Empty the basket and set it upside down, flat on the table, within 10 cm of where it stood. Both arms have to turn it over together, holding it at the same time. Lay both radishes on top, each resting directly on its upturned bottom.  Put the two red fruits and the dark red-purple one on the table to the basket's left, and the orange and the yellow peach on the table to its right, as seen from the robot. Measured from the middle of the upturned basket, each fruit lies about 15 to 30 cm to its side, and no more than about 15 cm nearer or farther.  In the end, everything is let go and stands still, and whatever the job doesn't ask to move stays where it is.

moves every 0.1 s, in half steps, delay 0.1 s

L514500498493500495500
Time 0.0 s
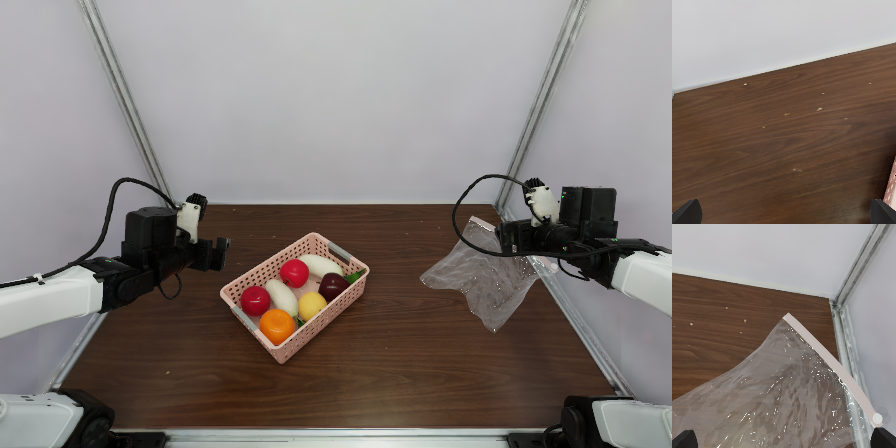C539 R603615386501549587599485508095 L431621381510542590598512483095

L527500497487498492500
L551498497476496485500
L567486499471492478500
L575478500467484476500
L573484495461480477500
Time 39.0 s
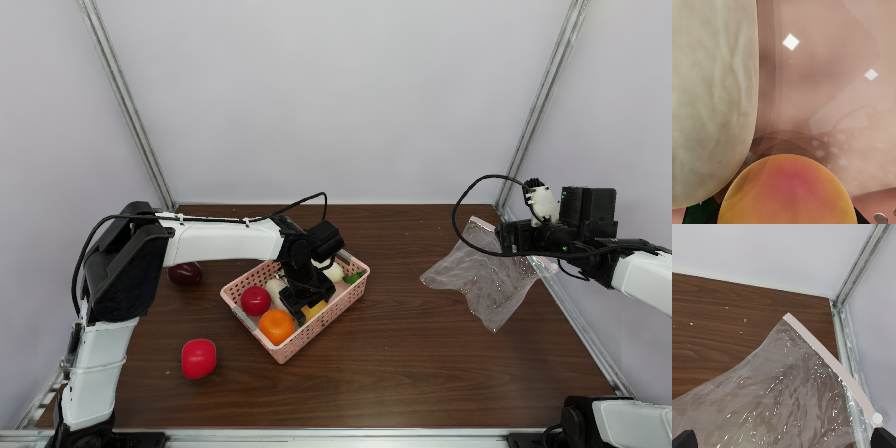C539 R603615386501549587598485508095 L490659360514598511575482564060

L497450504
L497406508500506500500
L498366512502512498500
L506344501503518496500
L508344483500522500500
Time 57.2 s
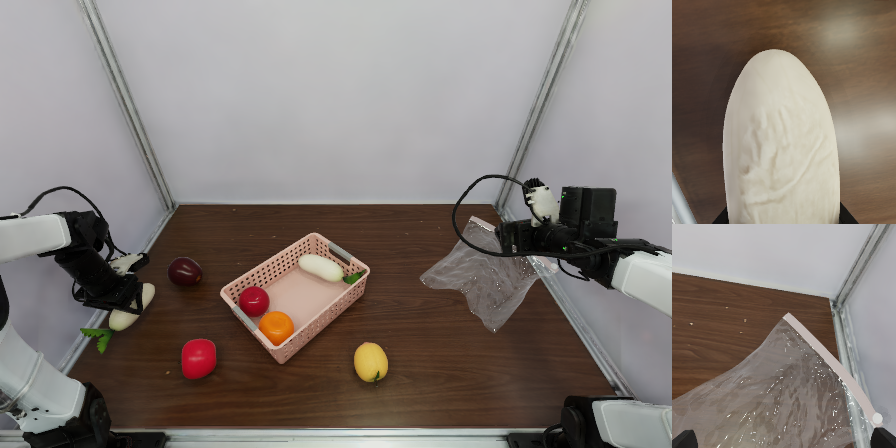C539 R603615386501549587598485508095 L387654355508599510599494485051

L511522522511504491500
L512520516509502491500
L512518516509502491500
L512516518509502491500
L512516516509500491500
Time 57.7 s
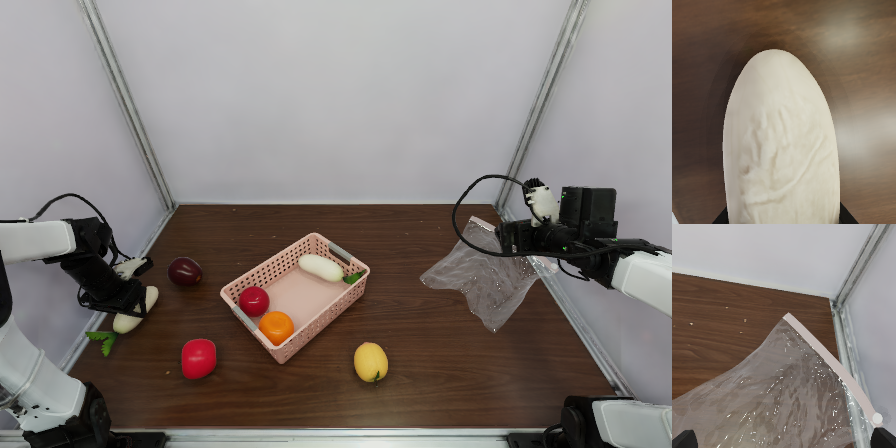C539 R603615386501549587598485508095 L387659356508599511598494484051

L512512516509500491500
L512506514509500493500
L512502516509500493500
L512500514507500493500
L512500514507500493500
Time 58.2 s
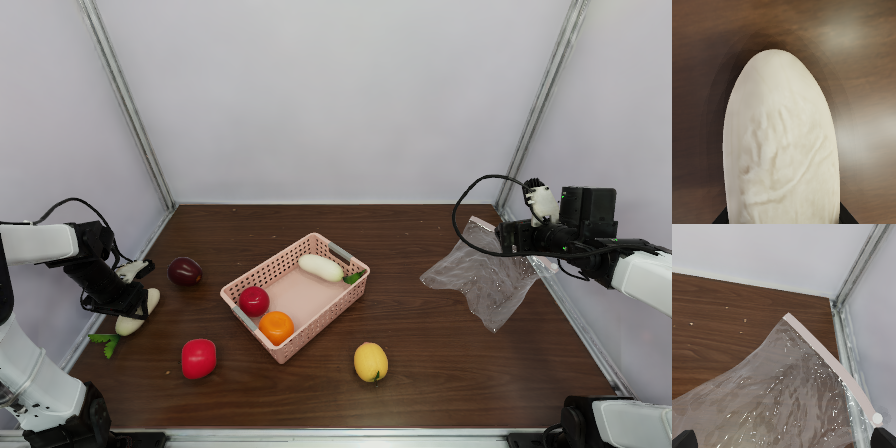C539 R603615386501549587598485508095 L387661356508599511598494484051

L512500514507500491500
L512500514507500493500
L511500511507500493500
L509498507505500495500
L506498503
L504498501
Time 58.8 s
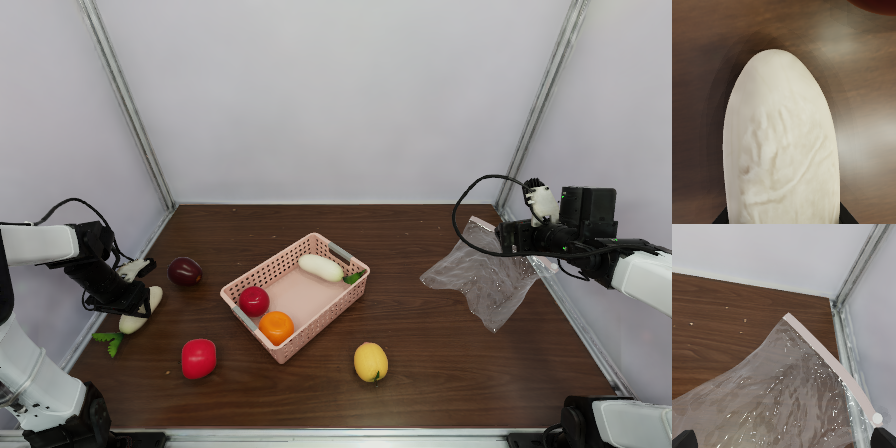C539 R603615386501549587598485508095 L388661357511598514598492483051

hold
hold
hold
L498498500500500500526
L498498500500500500526
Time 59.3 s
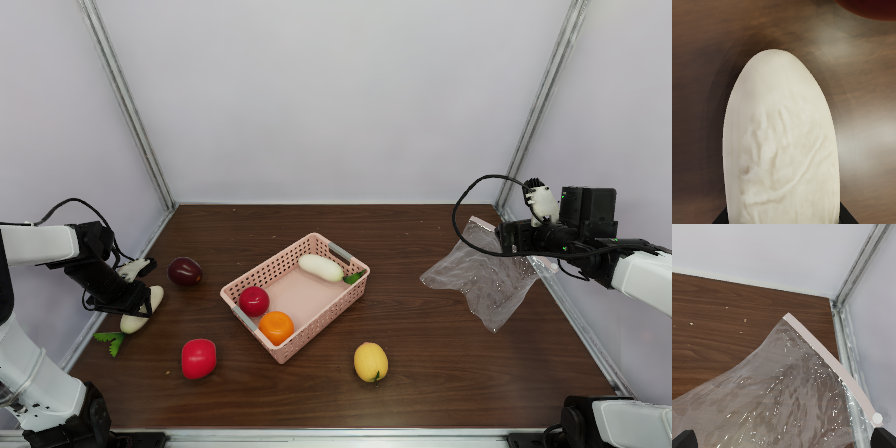C539 R603615386501549587598485508095 L389661358511598514598491483057

L500498500500500500519
hold
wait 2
L496472497
L494448497
L500406498
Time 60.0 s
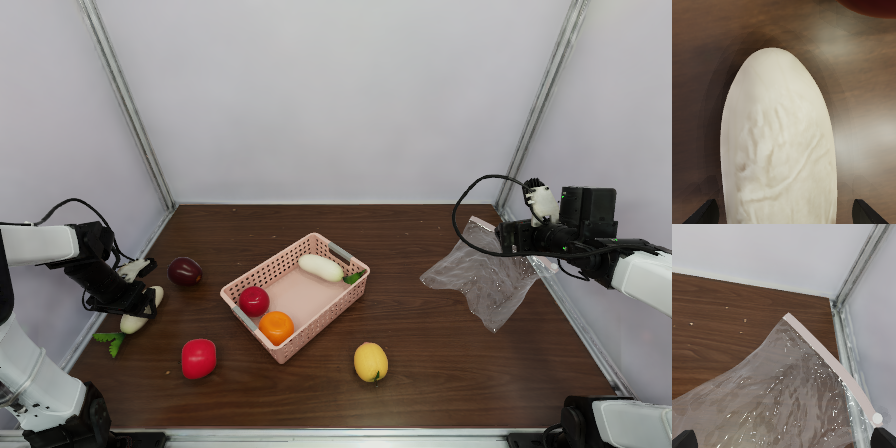C539 R603615386501549587598485508095 L389660356512598512598490483076

L507368507
L537382509503496504500
L567414499497492506500
L588450489491490507500
L586466491489484509500
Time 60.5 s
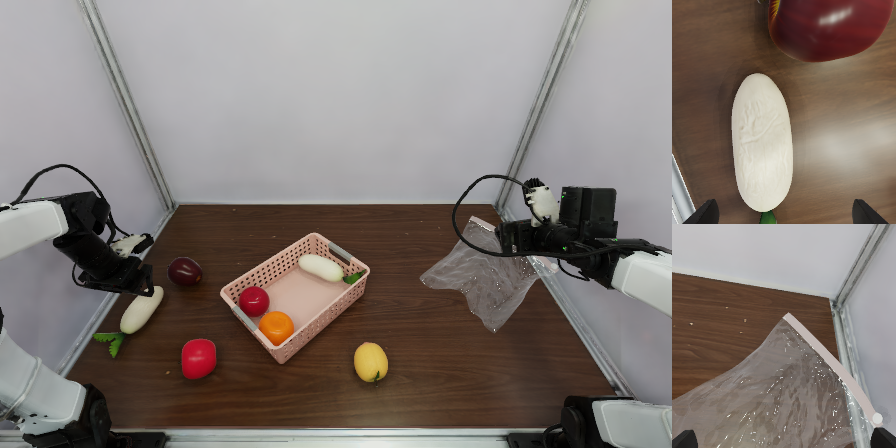C539 R603615386501549587598485508095 L397643358511598515598492482076

L576464504494478513500
L573462512500476514500
L547468512502478512500
L545470512502478512500
L549470512502476514500
